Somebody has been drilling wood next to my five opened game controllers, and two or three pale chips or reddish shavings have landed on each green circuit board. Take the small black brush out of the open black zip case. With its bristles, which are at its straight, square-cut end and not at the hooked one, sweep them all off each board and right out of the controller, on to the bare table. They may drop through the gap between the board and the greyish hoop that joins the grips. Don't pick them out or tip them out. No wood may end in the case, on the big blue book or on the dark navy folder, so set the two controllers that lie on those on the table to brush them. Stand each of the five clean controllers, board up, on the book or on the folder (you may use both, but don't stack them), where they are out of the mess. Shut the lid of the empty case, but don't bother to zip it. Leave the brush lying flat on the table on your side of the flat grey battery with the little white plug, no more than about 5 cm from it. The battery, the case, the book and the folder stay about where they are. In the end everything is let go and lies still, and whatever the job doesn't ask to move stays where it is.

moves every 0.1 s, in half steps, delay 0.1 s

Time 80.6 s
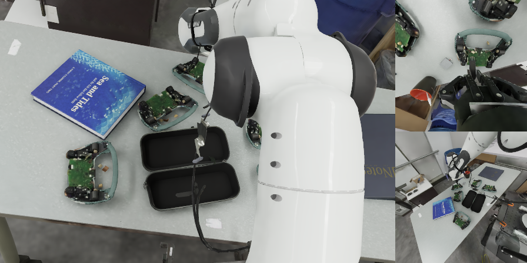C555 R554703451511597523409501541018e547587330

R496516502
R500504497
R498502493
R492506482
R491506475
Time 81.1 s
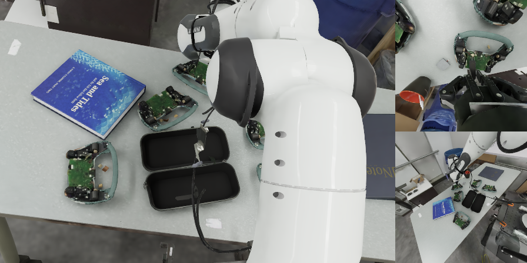C555 R552706450509597523407500536018e548588331

R489506471
R492502470
R498482484
R503464497
R509452520
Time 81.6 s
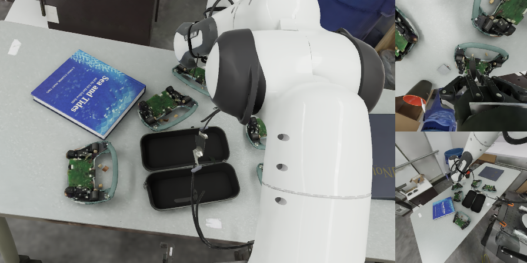C555 R550705445509597524407500536018e547583329

R511456529
R515446551
R519434562
R511458541
R500492511
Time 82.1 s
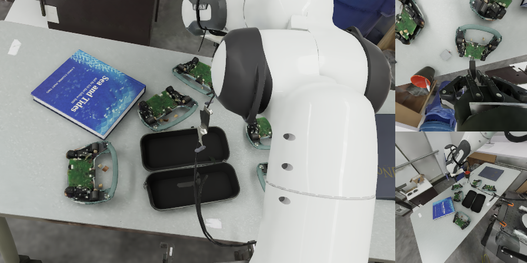C555 R554689455510597524407500536018e548583329

R496516499
R500506503
hold
hold
hold
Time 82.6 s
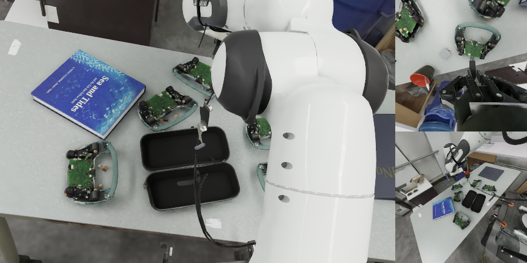C555 R554690456509597524407500536018e548584329

hold
R503502497e503498500
R513504493499494501490e508492497
R526504484497488503490e517484494
R540504475499484504490e527476489
R547504465499482504490e534468485
R550506456499478504490e536464482
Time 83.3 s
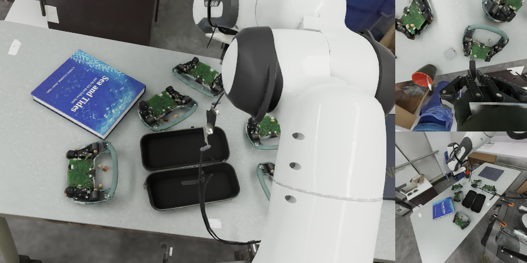C555 R561691452506597523404500528018e552581328

R555506451499474504490e539462479
R558504445500474506490e540460475
R558504439500472506490e540460472
R555504436503472503490e537460469
R554502435504474501490e536460468
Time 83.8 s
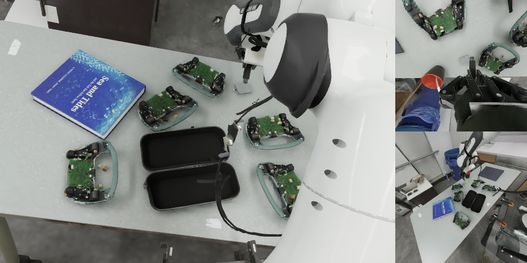C555 R577693438498598522400497504018e562572322

R548502432504474501490e532462467
R544500434503476500490e529466467
R538500440504478498490e525470468
R530502446504480498490e521474473
R524502454503484500490e516480477
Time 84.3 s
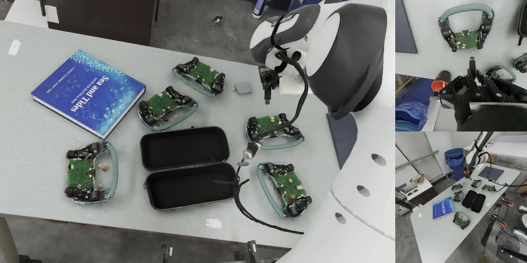C555 R589694422494597524402499482018e569564315

R518498467501488499490e512484481
R508496483501494499490e505490489
R501498493e503494494
hold
hold
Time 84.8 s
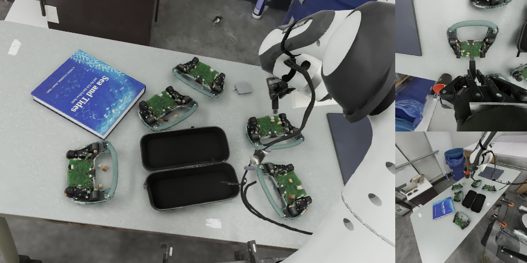C555 R593694416494597524403500476018e572561311

hold
hold
hold
hold
R511512505
R526526511
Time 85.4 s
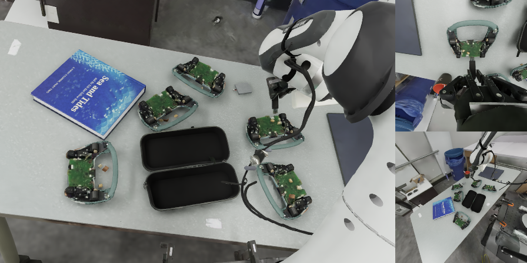C555 R593694416494597524403500476018e572561312

R536536518
R536536520
R517528514
R504526507
R497520503
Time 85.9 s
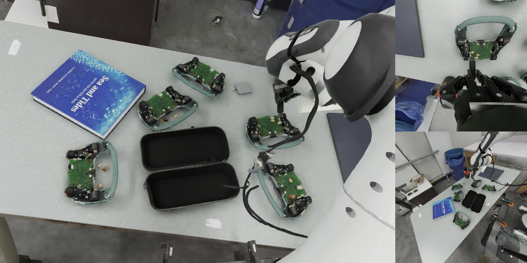C555 R600702418494597524403500476018e576568315

R500514503
R501508499
R503504494
R505506483
R506508473
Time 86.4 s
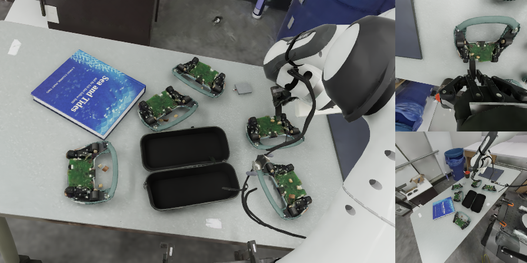C555 R600704417494597524403500475018e577569316

R505508469
R505510469
R505508472
R505506472
R505504472
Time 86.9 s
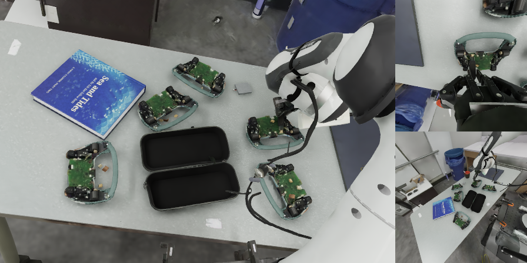C555 R602707410494597524403500475018e578567313

R505502472
R502482486
R499464499
R479466522501488501490
R465484533499478501490
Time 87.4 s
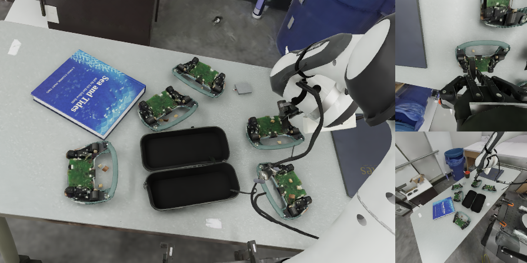C555 R603703406494597525403500475018e579563310

R464498540499474501490
R470498543500474500490
R467494540500476500490
R466494539499476501490
R478508523499474501490
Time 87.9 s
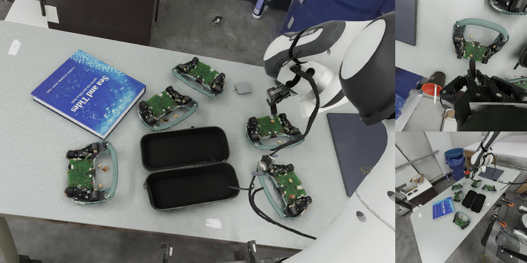C555 R592700416488597523412500452018e579566312

R492520506500474500490
R501524496500486500490
R501514501
R501504501
R504504496
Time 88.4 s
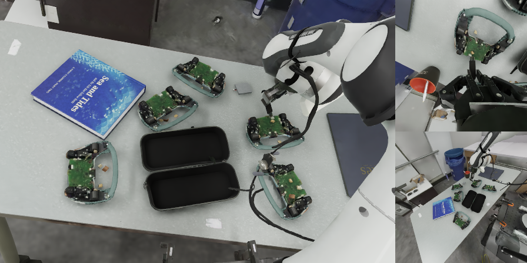C555 R590703418484597520420500440018e581569314

R512510484
R518512478
R519510474
R515508476
R514506477
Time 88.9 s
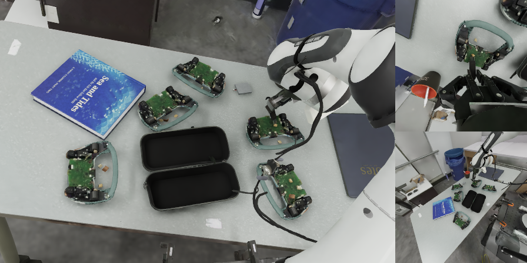C555 R594705413485597520420500440018e583568312

R516506477
R518506476
R518506476
R514506477
R514504477
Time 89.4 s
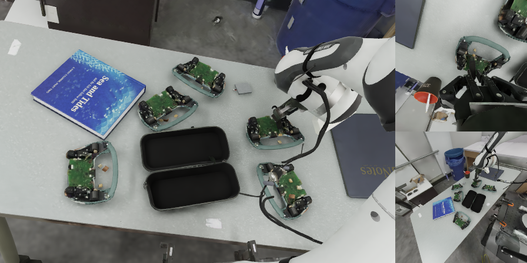C555 R599707407485597520420500440018e586567310

R505482489
R499462499
R486450517
R479456527
R469448545
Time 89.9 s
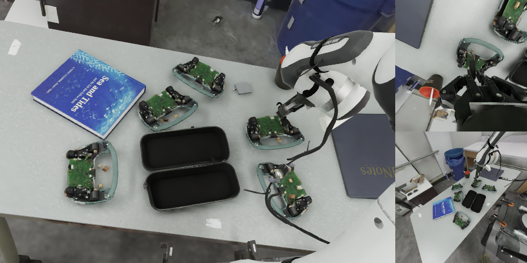C555 R599699407484597521420500440018e584563306

R465432555
R480452533
R497488506
R508516494
R503508500
